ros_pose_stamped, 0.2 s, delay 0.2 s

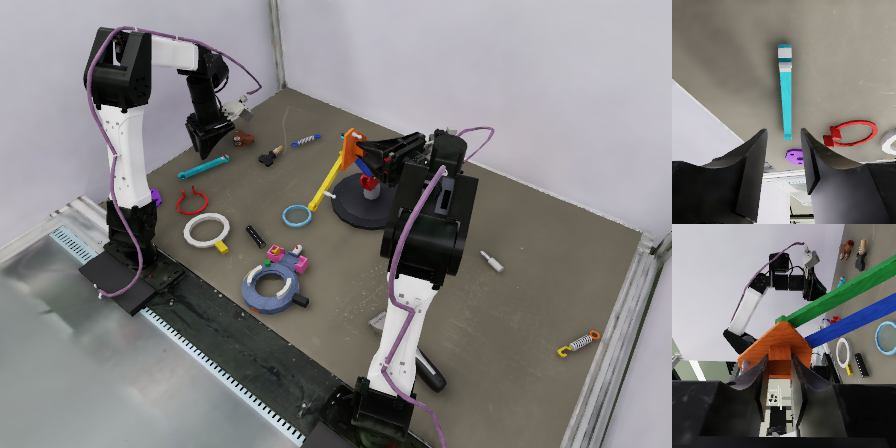R 378 -10 228, 24 97 0, 1 0 -100, 21. L 307 447 60, 1 1 -100, -30 -95 -1, 35. Camera -230 -399 776, 54 42 -73, 60 -80 -1
right_pose: {position: {x: 0.3781, y: -0.0105, z: 0.2279}, orientation: {x: -0.702, y: 0.083, z: -0.090, w: 0.701}}
right_gripper: {position: 0.0212}
left_pose: {position: {x: 0.3068, y: 0.4466, z: 0.0601}, orientation: {x: -0.988, y: 0.151, z: -0.002, w: 0.005}}
left_gripper: {position: 0.0353}

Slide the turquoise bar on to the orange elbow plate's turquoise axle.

right_pose: {position: {x: 0.3780, y: -0.0105, z: 0.2279}, orientation: {x: -0.703, y: 0.083, z: -0.089, w: 0.701}}
right_gripper: {position: 0.0006}
left_pose: {position: {x: 0.3074, y: 0.4450, z: 0.0522}, orientation: {x: -0.989, y: 0.150, z: 0.001, w: 0.004}}
left_gripper: {position: 0.0345}
